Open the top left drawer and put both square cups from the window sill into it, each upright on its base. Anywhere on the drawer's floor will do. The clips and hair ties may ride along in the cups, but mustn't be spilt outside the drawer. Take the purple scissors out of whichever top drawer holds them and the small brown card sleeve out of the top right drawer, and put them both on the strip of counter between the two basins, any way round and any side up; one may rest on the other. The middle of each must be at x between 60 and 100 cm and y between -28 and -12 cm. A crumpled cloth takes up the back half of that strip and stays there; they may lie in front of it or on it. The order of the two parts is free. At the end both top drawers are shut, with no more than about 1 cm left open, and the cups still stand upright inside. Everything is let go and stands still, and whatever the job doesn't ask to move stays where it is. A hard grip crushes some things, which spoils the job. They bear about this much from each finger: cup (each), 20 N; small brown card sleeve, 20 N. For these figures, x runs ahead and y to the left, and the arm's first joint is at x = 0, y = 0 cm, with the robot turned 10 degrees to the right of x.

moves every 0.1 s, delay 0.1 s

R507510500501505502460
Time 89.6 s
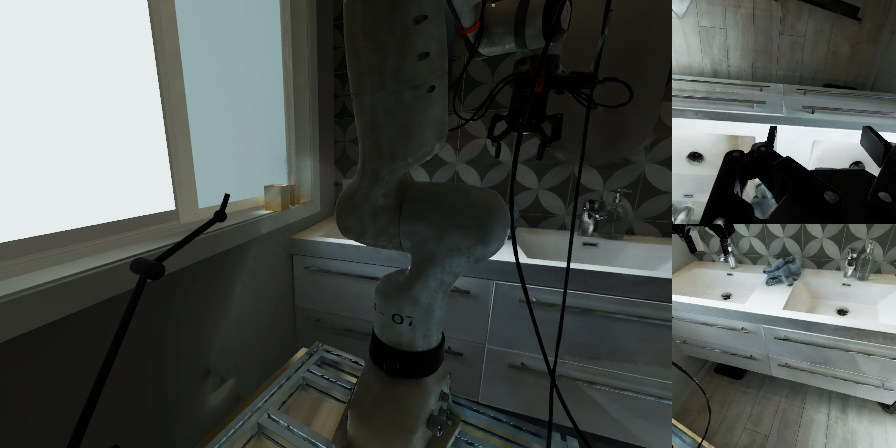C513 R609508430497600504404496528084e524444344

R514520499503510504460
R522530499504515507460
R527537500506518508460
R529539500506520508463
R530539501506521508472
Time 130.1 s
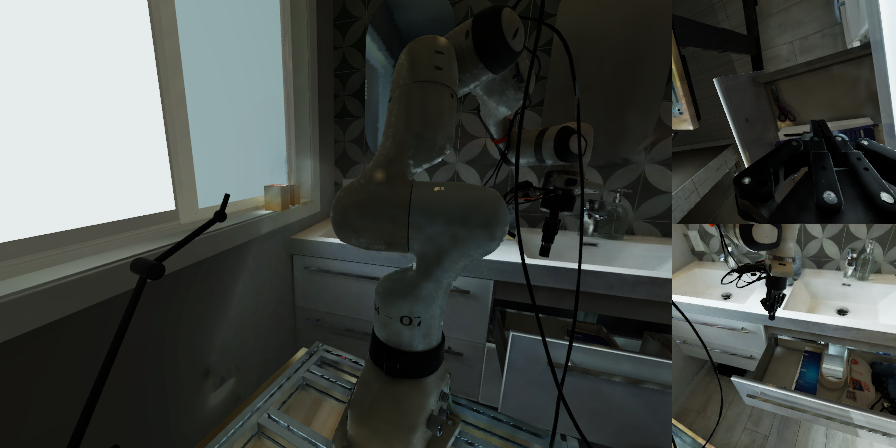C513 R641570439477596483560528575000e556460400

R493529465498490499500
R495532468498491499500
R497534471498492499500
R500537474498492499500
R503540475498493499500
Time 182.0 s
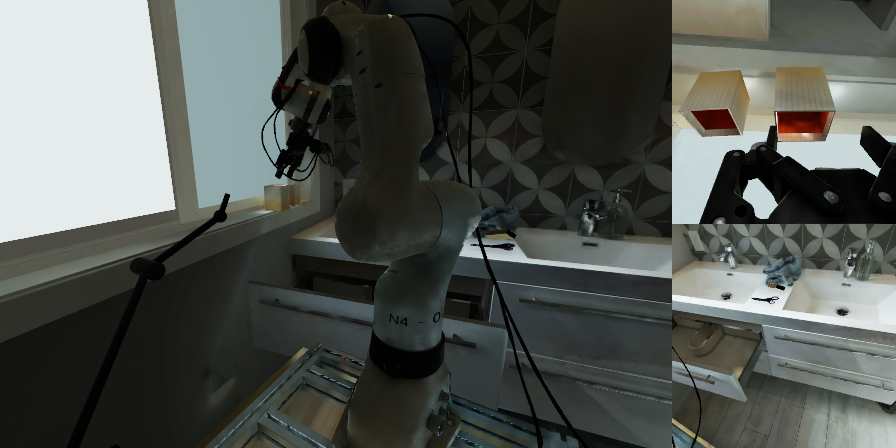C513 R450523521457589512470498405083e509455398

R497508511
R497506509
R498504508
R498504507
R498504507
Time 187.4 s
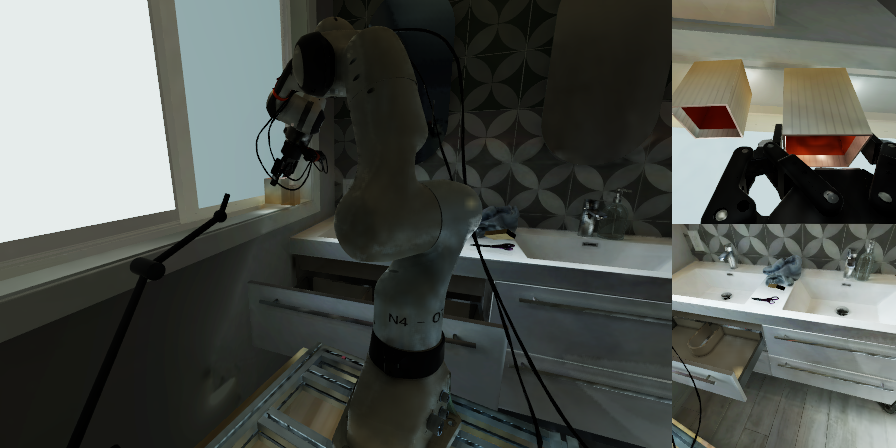C513 R444529526456589513471500404073e506459403

R499502501
R499502501
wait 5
R509498493
R518497485
R529498475
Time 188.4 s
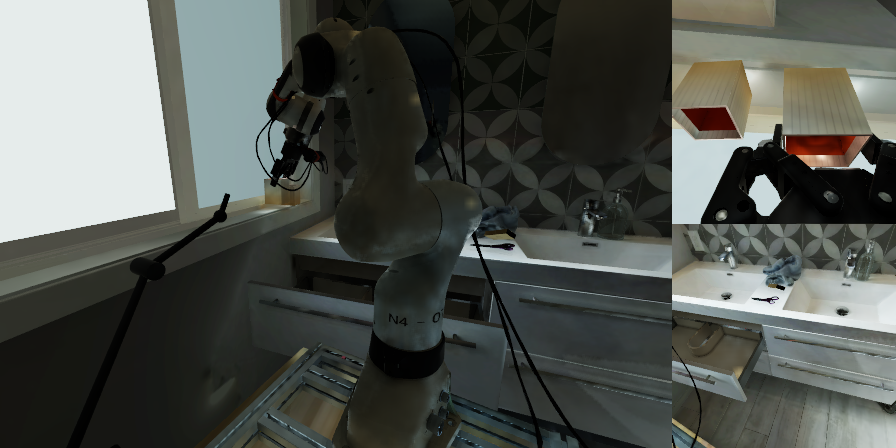C513 R444530526456589513471500404073e506459403

R537499466
R540503459
R540507455
R537515454502499501500
R534521454
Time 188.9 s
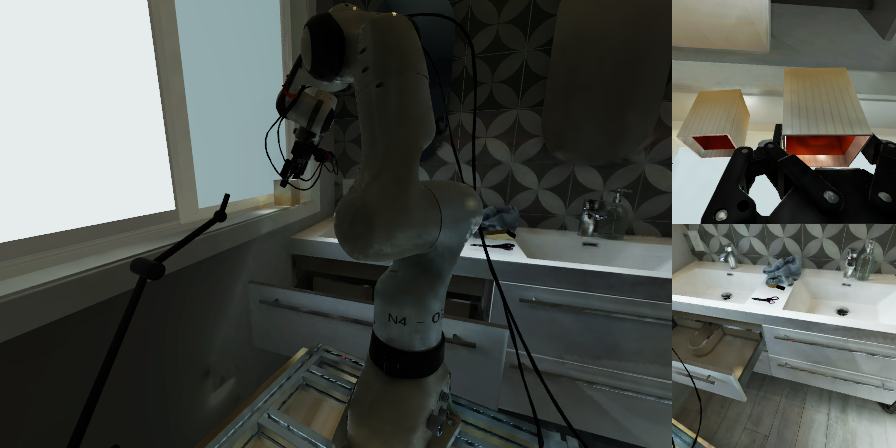C513 R455531519456589513469498405073e511454396

R529529456
R525533458502500501500
R519538462
R513540465502500502500
R507542469502500503500
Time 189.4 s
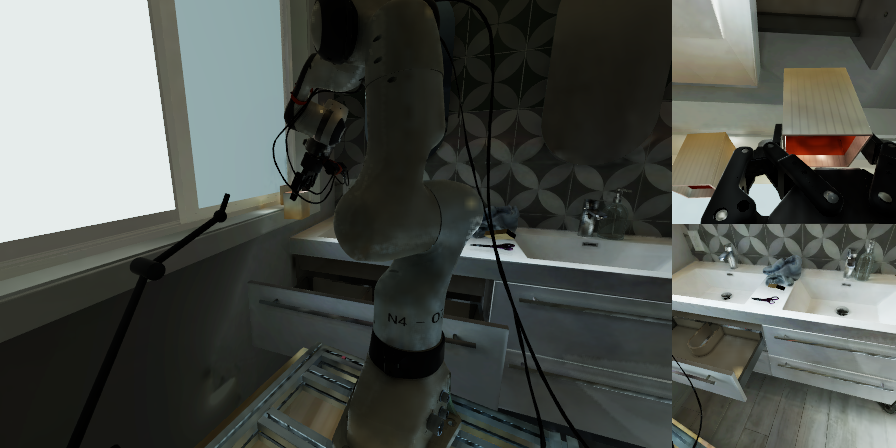C513 R464542509458590513468499405073e516449389

R503542472503500503500
R501543474503500502500
R501543476503501502500
R501544479
R501546480
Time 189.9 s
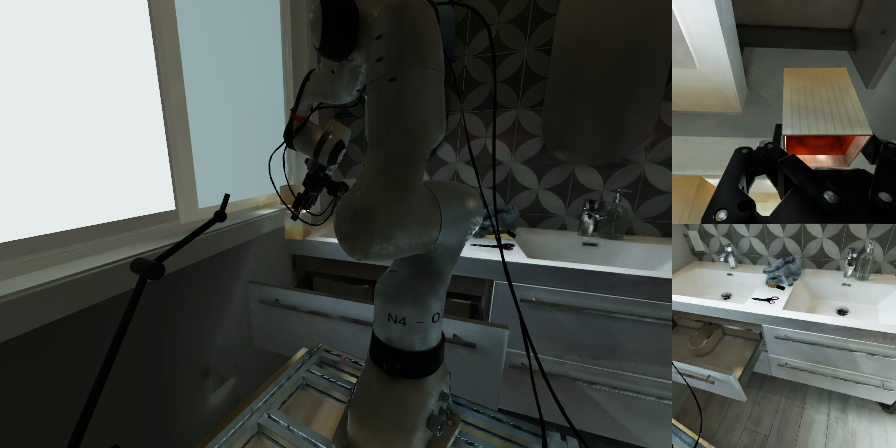C513 R465558501457589514467499406073e515449388

R502547482
R503547483502501500500
R504547483
R504547484
R505547485
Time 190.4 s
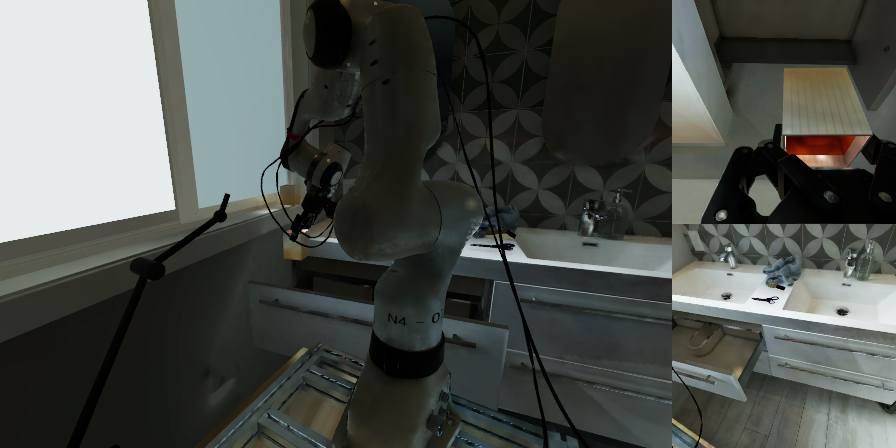C513 R464575496456589515466498406073e512452393

R505548486502501500500
R506548488
R506548489
R507548491
R506548493
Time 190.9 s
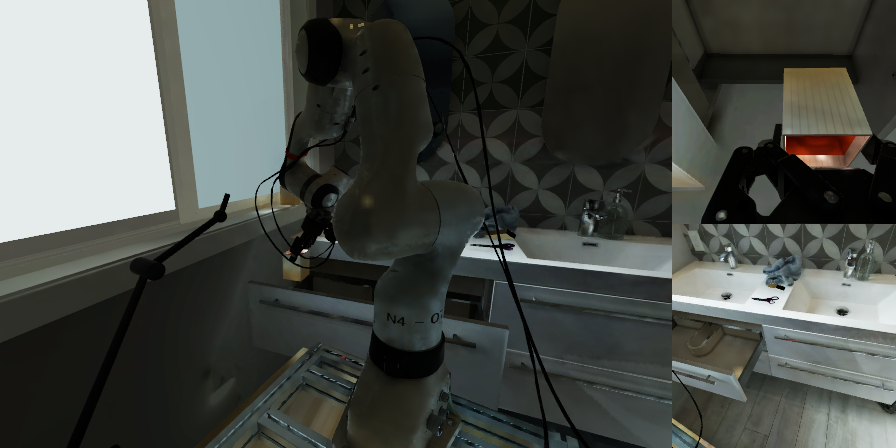C513 R464591493456588515465498407073e508456399

R506548496
R505548499
R504549502
R504549503
R504548503
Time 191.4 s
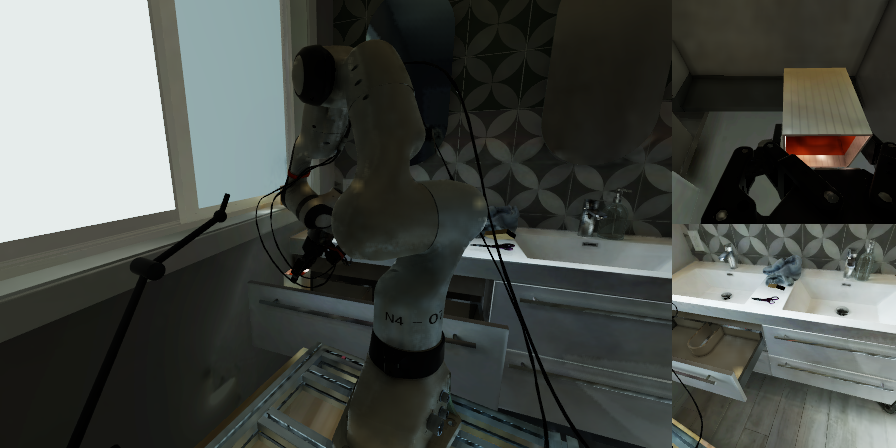C513 R464610490456588515465498406073e504465410

R504546503
R505541503
R505537503
R505530503
R504525502503501499500
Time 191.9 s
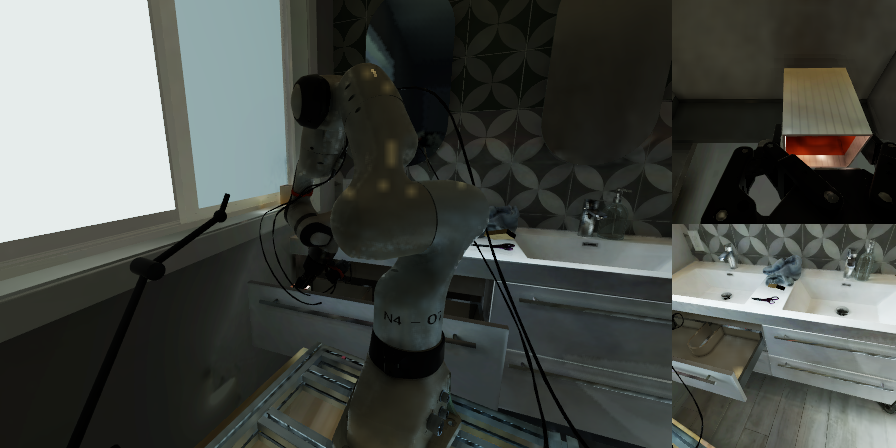C513 R464625490455588514465497406073e502475419

R504519501503501499500
R505514500
R505508500
R506504500
R506501499
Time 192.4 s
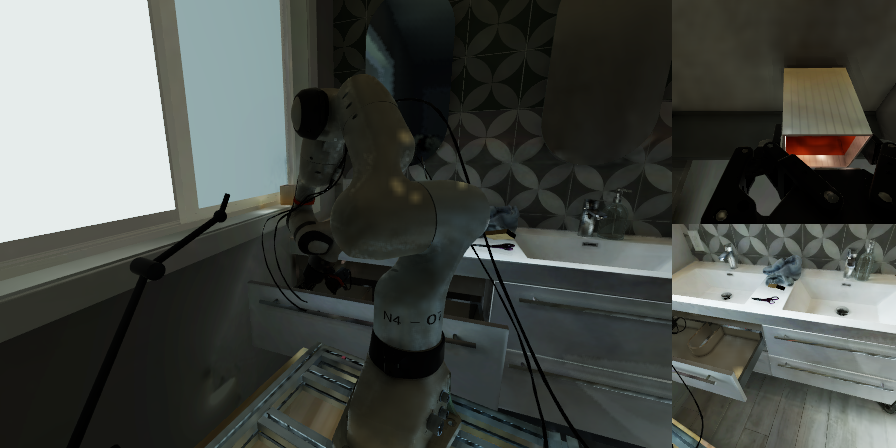C513 R464632491455588515464498407073e502480422

R506500498
R506500497502500498510
R505500497501500498510
R504500496500500499508
R503500496
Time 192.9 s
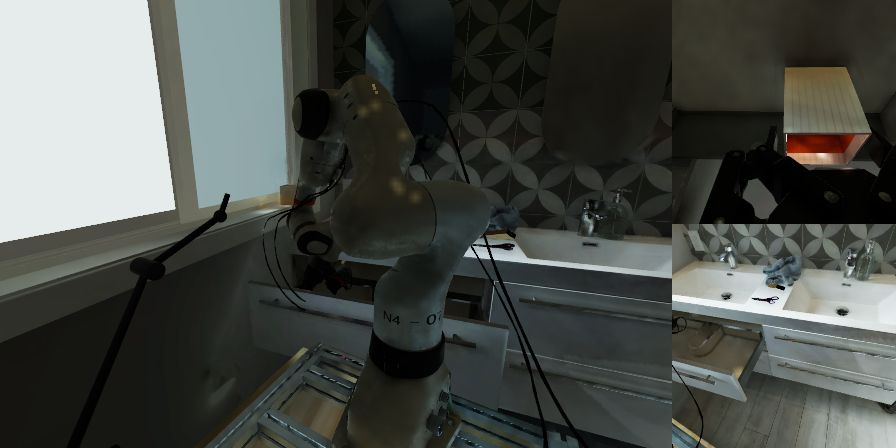C513 R465632492456588517464500407084e502480423

R502500495
R501500496
R500499497
R500498499
R500498499
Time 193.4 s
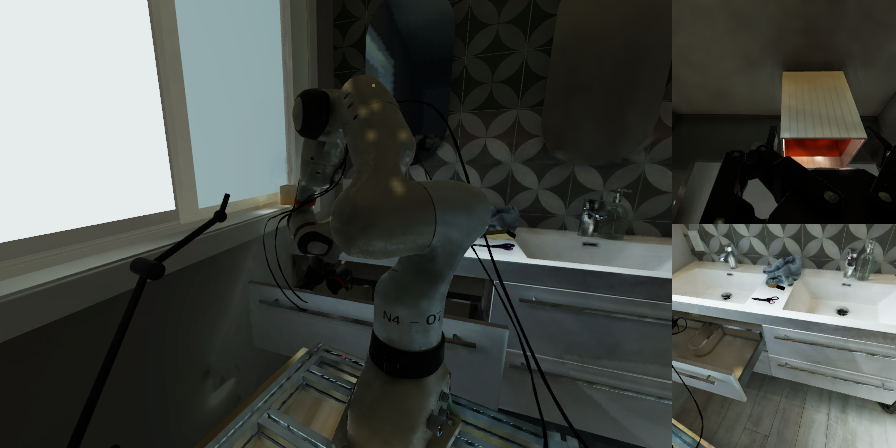C513 R465632491456588517464500407084e502480422

R500498500
R506486498
R511475496
R516462494500500498500
R519453493499499497500
R518448492497500494500
R516446491495500493500
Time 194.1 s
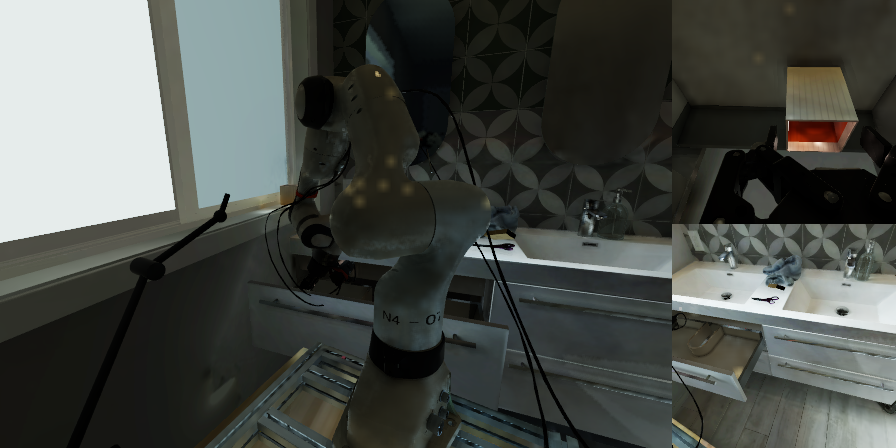C513 R468626491457589518465501407084e504475419

R513448490494501491500
R510450489494501490500
R505466488495501493500
R503480488495501497500
R502493489496501499500
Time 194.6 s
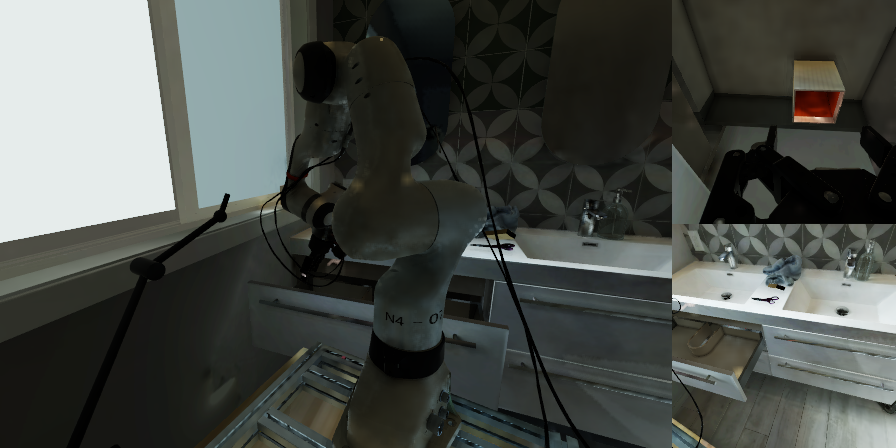C513 R473607491467593515465503406084e505462407

R504500492496501499500
R503502494496501499500
R501501496497501499500
R500499497
R499499499
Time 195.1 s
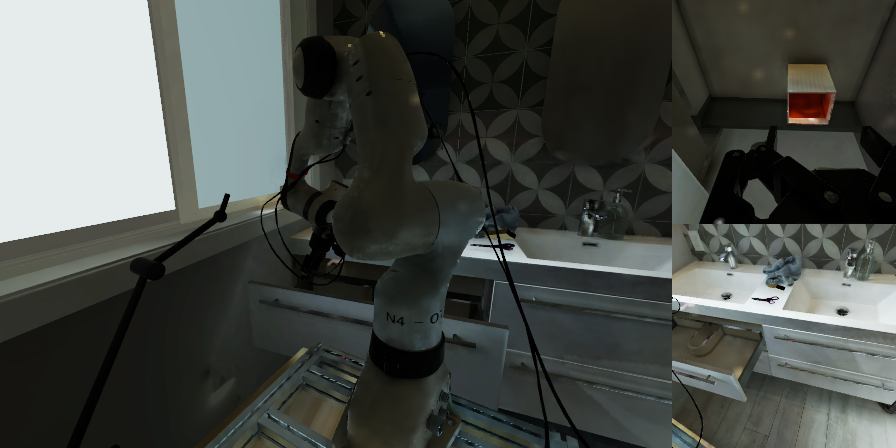C513 R474606489468594513465501406084e505461405

R499499499
hold
hold
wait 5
R499487501
R497474502500499501500
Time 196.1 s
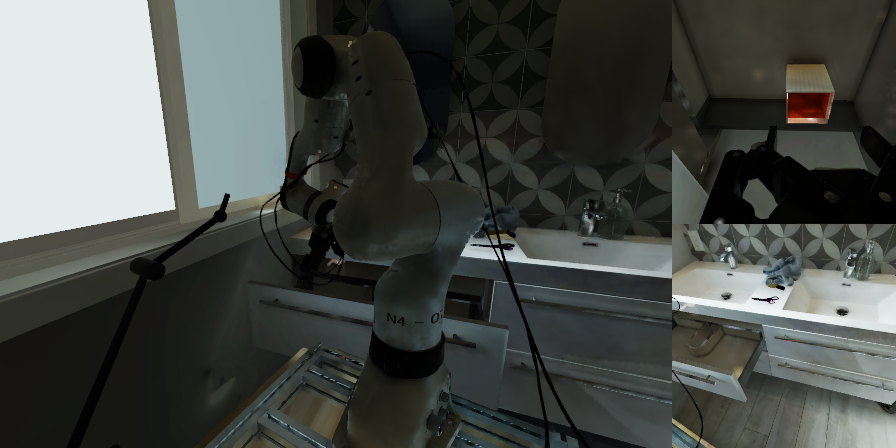C513 R474606488469594512464500407084e505460404

R496461503
R495452502501499503500
R495449501501499503500
R496449500501499503500
R496450500500498502500
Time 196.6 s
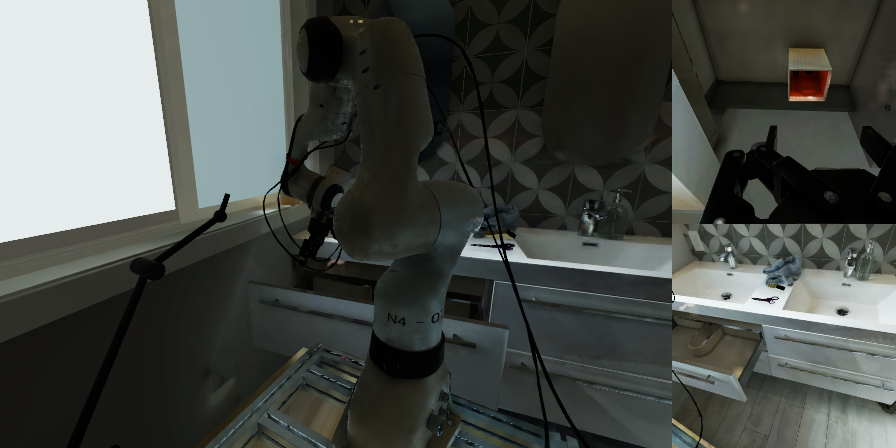C513 R473592490466593512466500406084e509455397

R496452500
R496452501501499502500
R495453502
R495453503501499502500
R495453504501498502500
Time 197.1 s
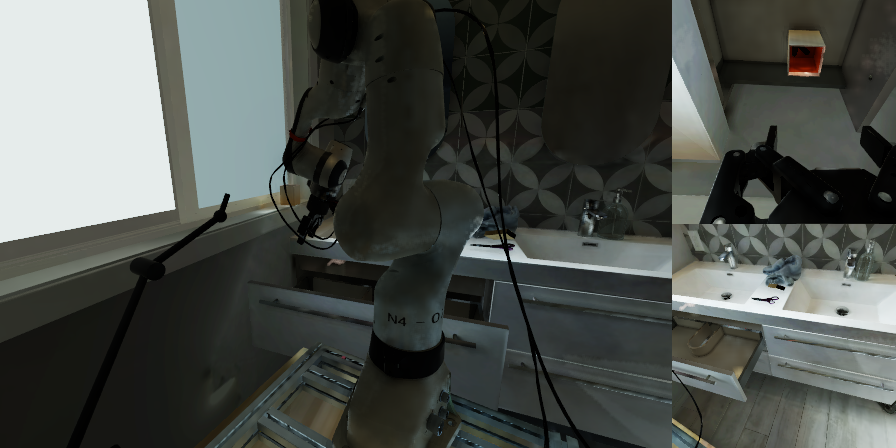C513 R471575491464593512468500405084e515450388

R494452508501498502500
R493452513501498502500
R492453519
R491454524501499502500
R491457530501499502500
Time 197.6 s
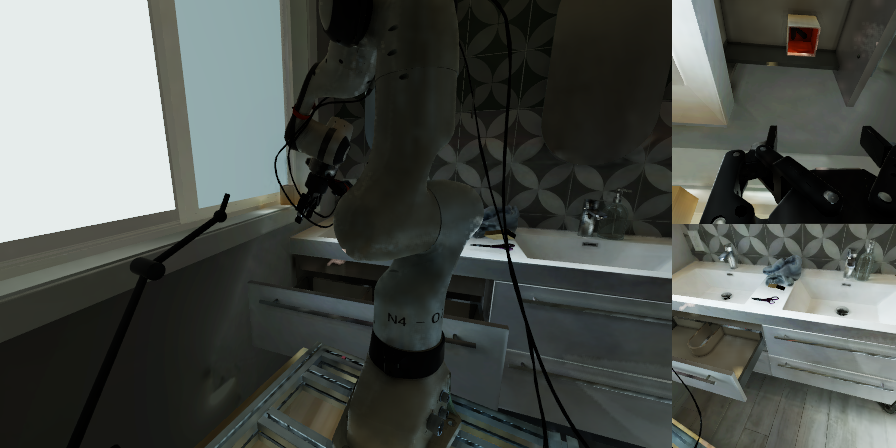C513 R470557492462592511470500404084e520446381

R491460534501498502500
R492464540
R491468545501499502500
R490474551
R488480555500498501500
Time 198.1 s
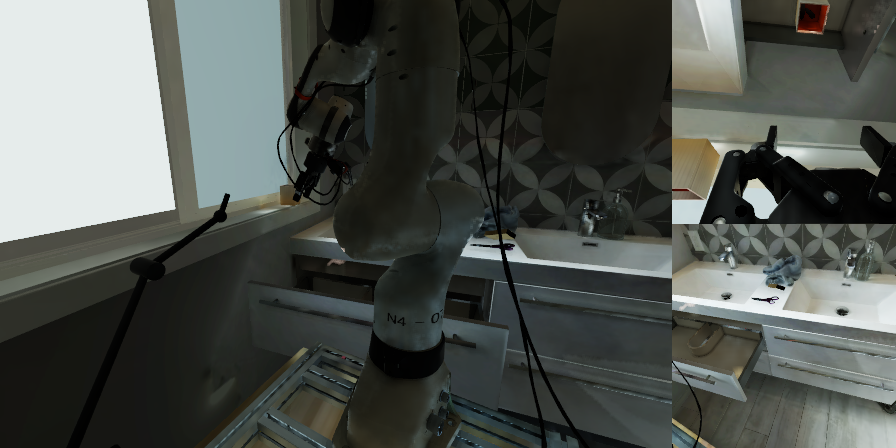C513 R468540499458590512472500404084e520446380

R487485558
R485489561
R485492564500499501500
R484495565
R483497566501499502500
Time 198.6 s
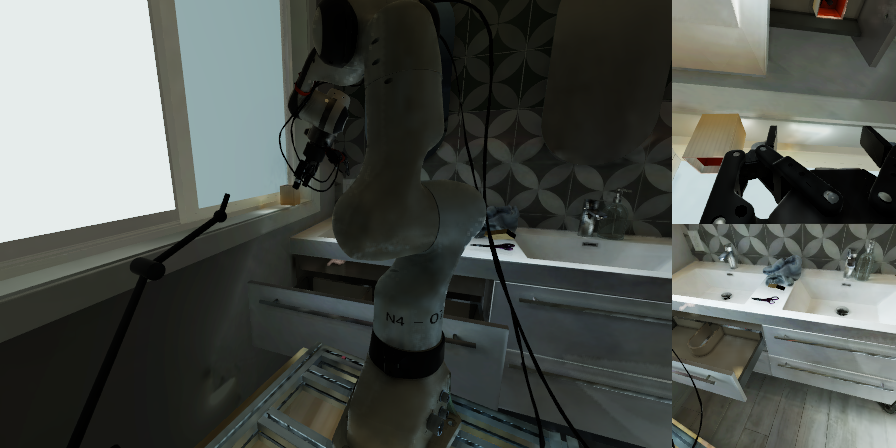C513 R466532514458590511473500404084e516450391

R482497566501498502500
R481497566501498503500
R479497565500498504500
R481500552500499504500
R481501549500499504500
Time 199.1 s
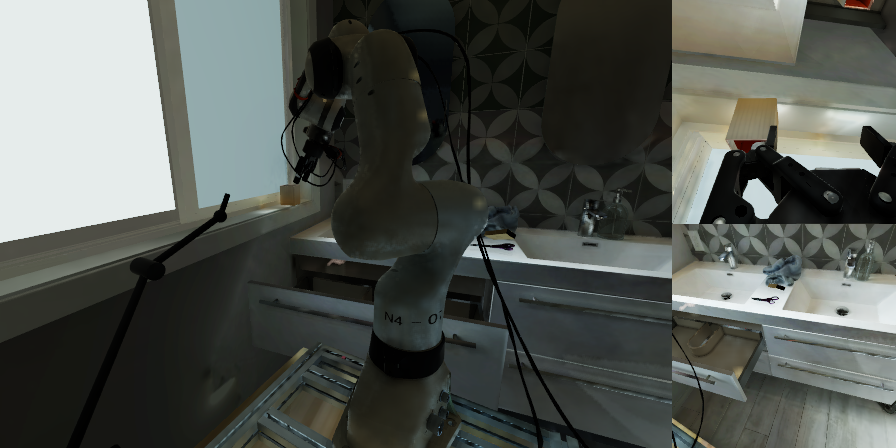C513 R464529533459590512474501403084e511461407

R481501545500499504500
R481499543501498505500
R483500536501498505500
R484501533501498505500
R485501529501499505500
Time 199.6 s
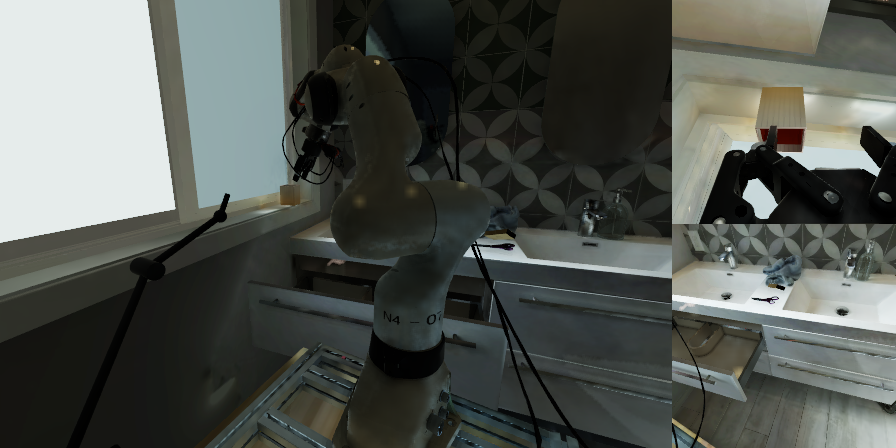C513 R462527544459591511475501403084e510471418

R485501527501499505500
R485501525501499505500
R486502523500499505500
R486503522500499505500
R487503522501499505500
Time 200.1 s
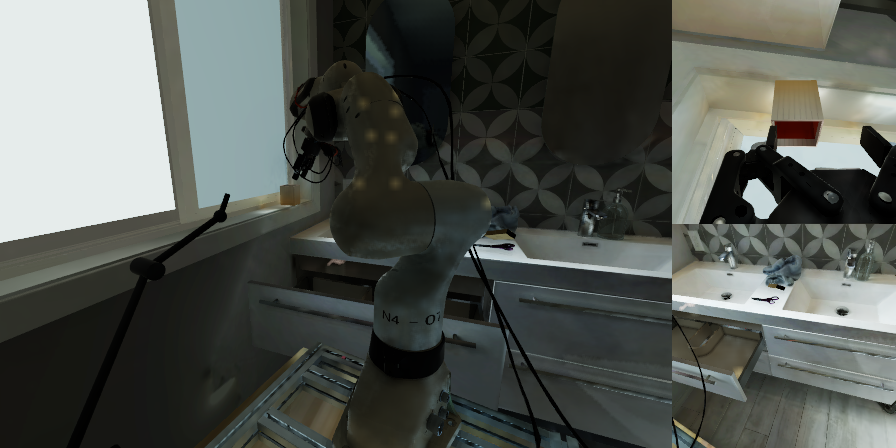C513 R460526549459591511475500403084e510479424

R488504520501498505500
R488504517501498505500
R489504514501499505500
R490505512501499505500e502525513
R490504509501499505500
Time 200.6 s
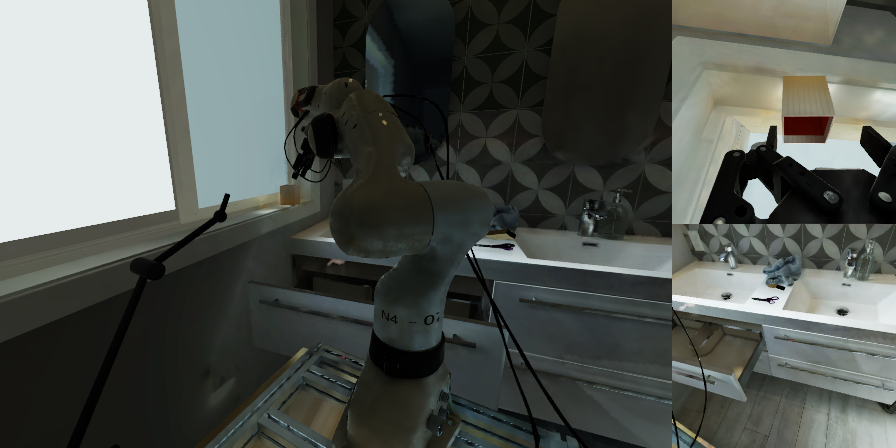C513 R459526552458590511475500403084e510488430

R493504507501499504500e501514507
R495504507501499504500e500511505
R494503506501499503500
R495500505502499502500
R496497504e499503501
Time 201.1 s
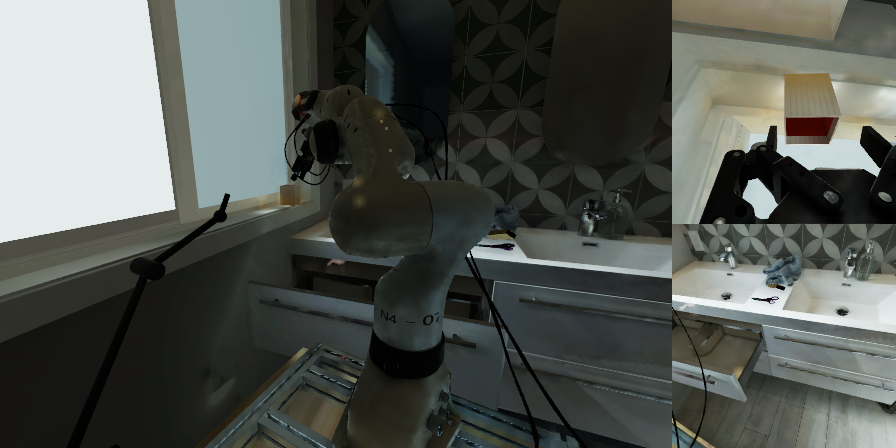C513 R458528553456589510475499403084e511492432

R497495502
R499495501
R501498501
hold
hold
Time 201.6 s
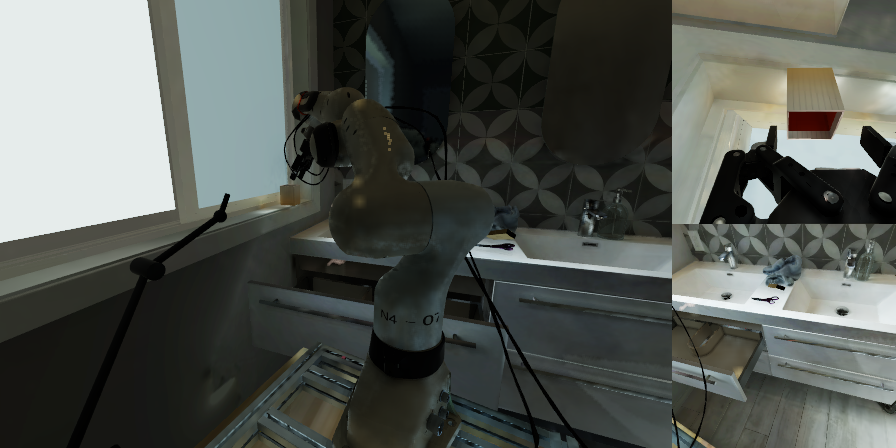C513 R457527554455588511475500403084e511493432

hold
hold
hold
hold
hold
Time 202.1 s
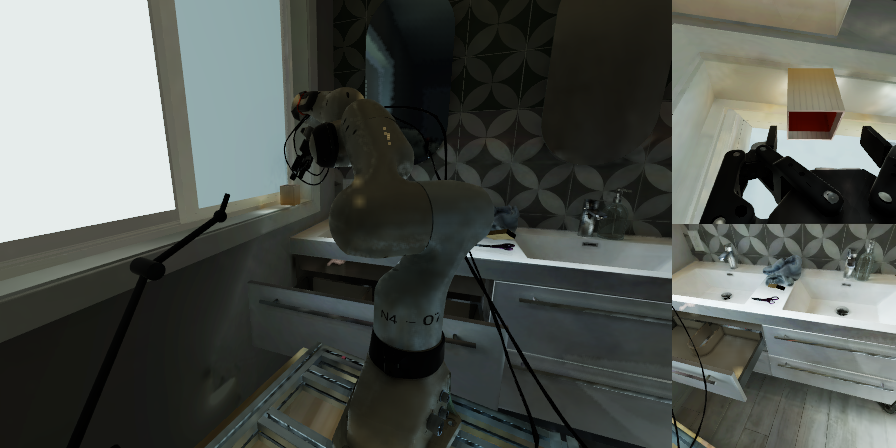C513 R457527555455589511476500403083e511493432

hold
hold
R500498498
R500497498
R500497498
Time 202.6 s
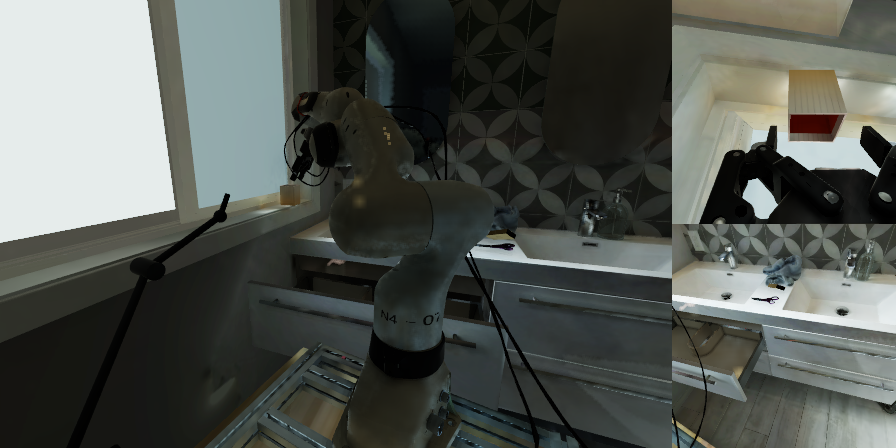C513 R457528555455589512476500403083e511493432

R500498499
R500500499
hold
hold
hold
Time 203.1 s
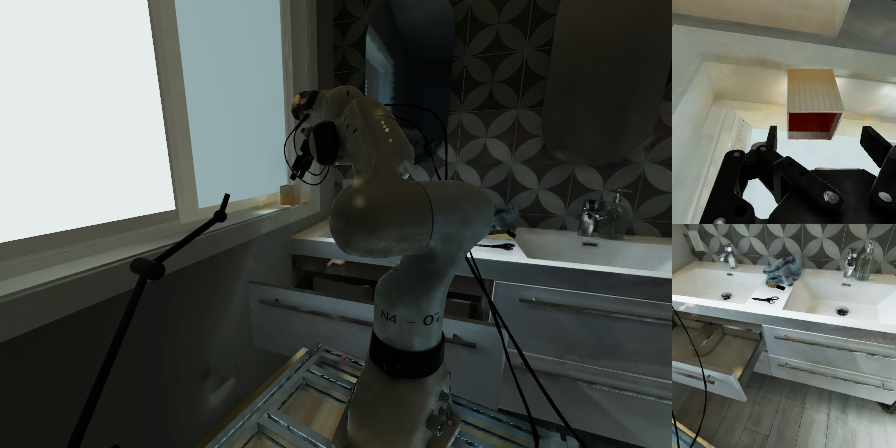C513 R457527554455589511476500403083e511492432

hold
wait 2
R495509503501499505500
R491518504502499508500
R492519503501499508500
R491520501500499506500
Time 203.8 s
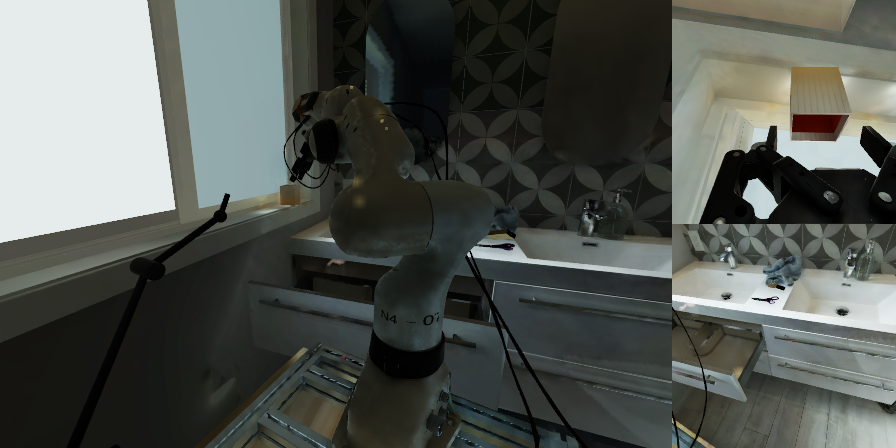C513 R456530556452587513476501403083e511491431

R489515499500499504500
R488511500500500503500
R490507500
R491505500
R492505501
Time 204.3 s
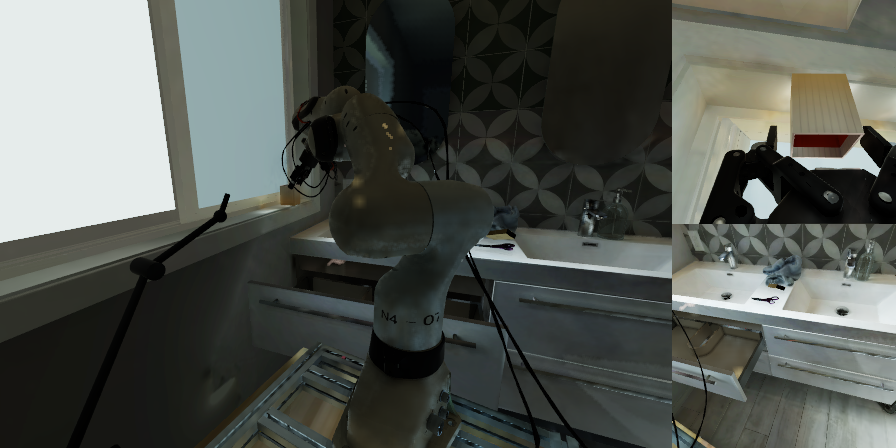C513 R454536556449585512476500403083e510490431

R492506503
R492507503
R492508505
R492509506
R493508506
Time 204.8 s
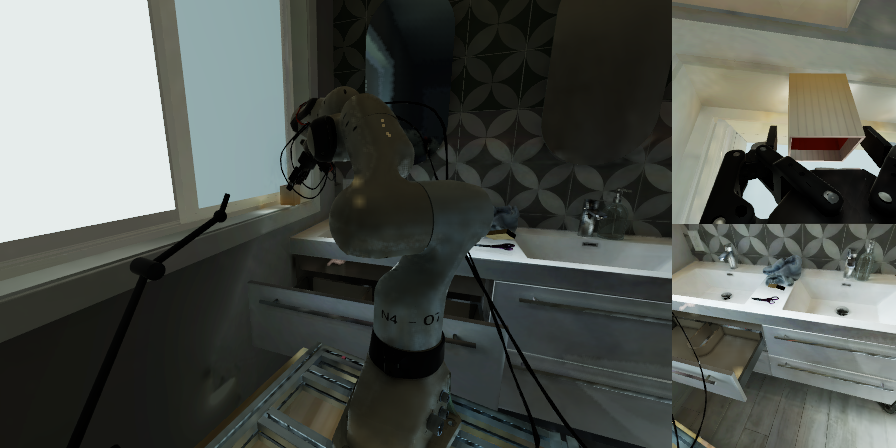C513 R452538556449585512477500403083e509490431

R494506506
R495504506
R495502506
R495502506501500502491
R495502506501500502491
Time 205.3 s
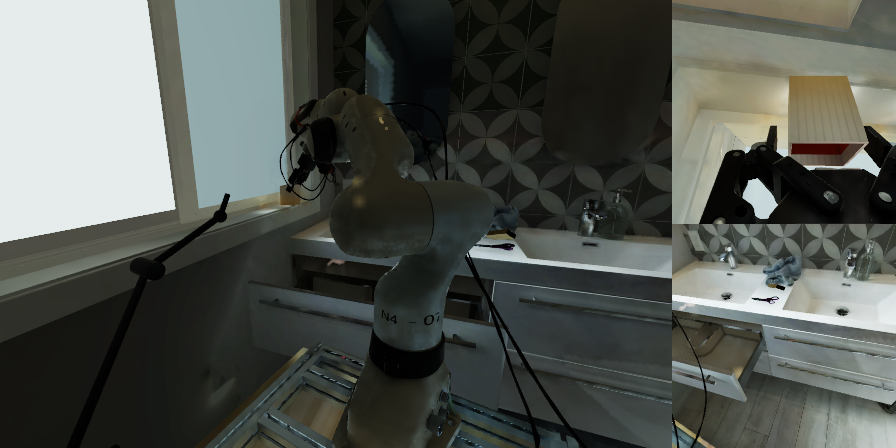C513 R452539556449585512477499403083e509491431

R496501506501500502493
R498501505
R500499504
R501499503
R501498501
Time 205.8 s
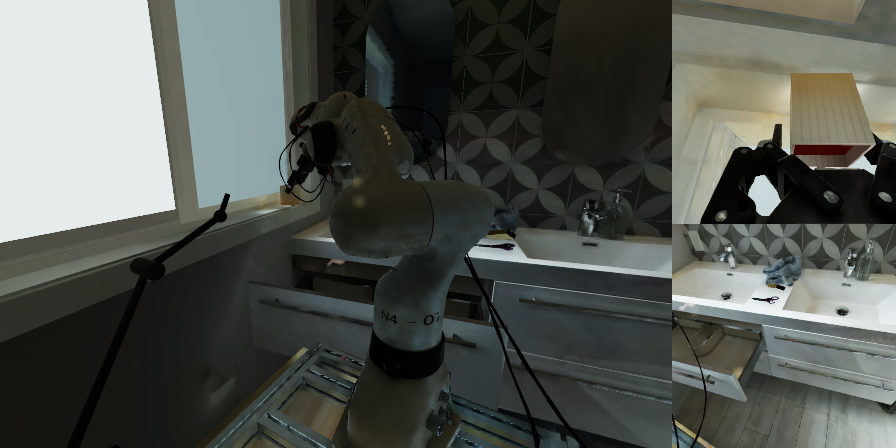C513 R451540558447584513477500403074e509493432

hold
hold
R499500498
R499501498
R500501498
R500501498
R500501498
R500500498
R500500498
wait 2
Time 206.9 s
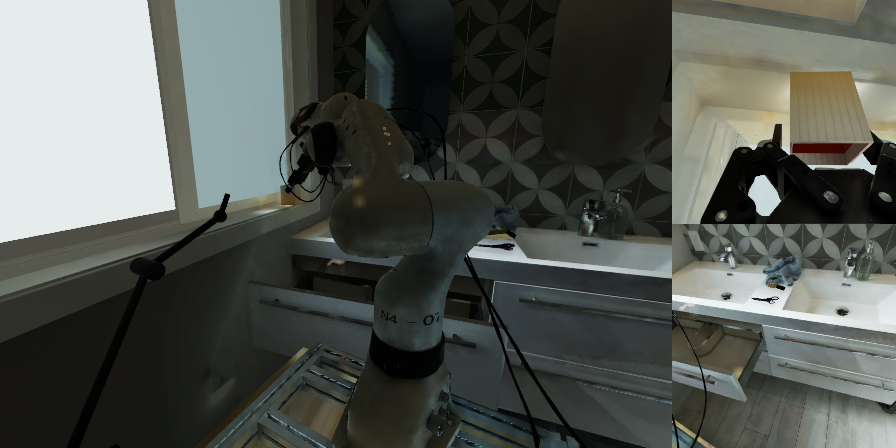C513 R451539558447584513477500403074e509493432

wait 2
R500500497
R499500494
R499500492
R499500490
R500499492
R501498494
R502498496
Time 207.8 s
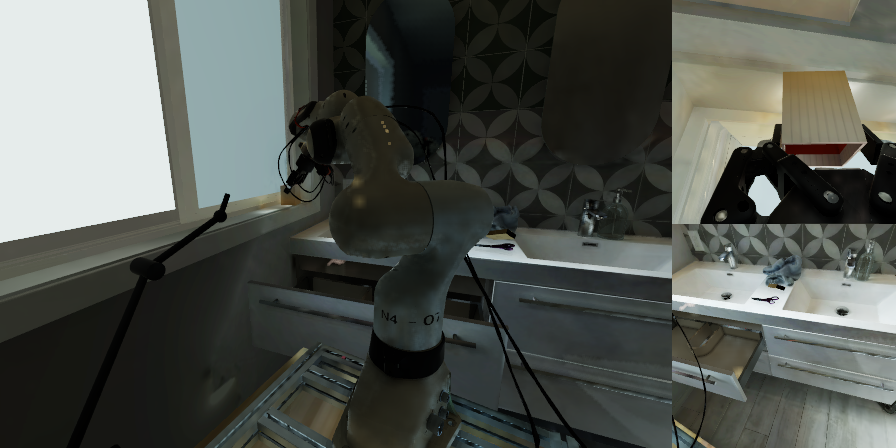C513 R449540556447584512477499403074e509492431

R503499497
R503499498
R502499498
R502501497
R502504496
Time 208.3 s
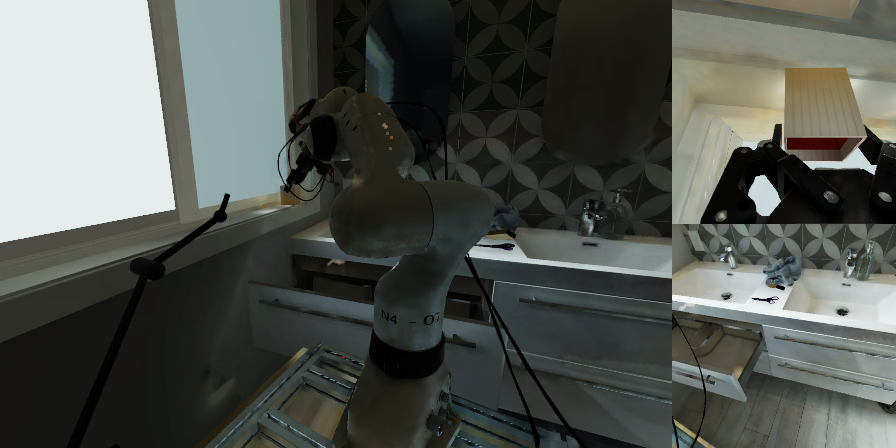C513 R450538556447584513476500403074e509490430

R502506497
R502506498
R501504499
hold
hold
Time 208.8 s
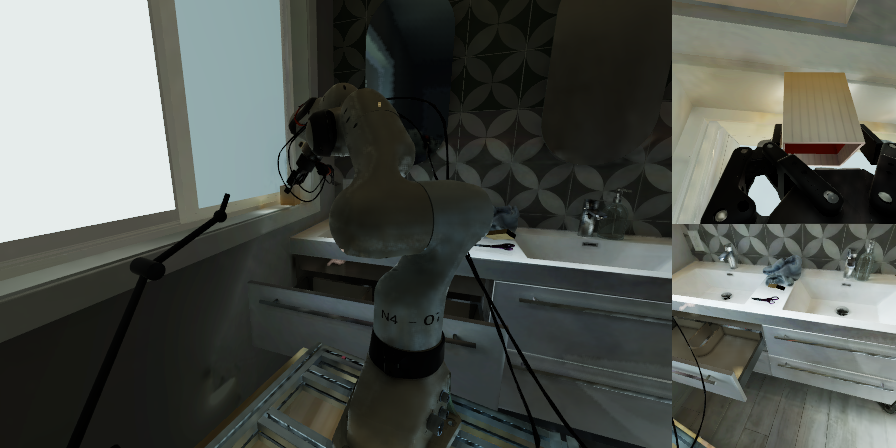C513 R450540555447584512477500403074e509487429

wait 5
R500500504
R501500506
R501500506
R500500505
R500502505500500500493
R500503504499500500493
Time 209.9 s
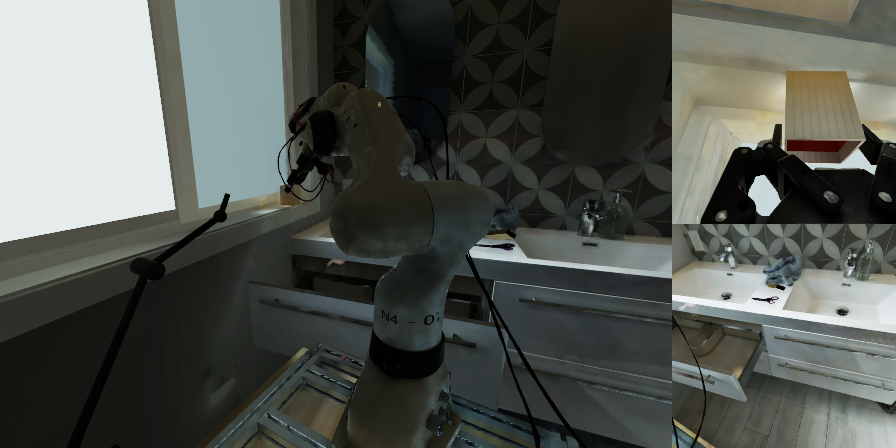C513 R450539555447584513476500403074e509487429

R500503504499500500495
R500503504
R500502504
R500500503
R500498503
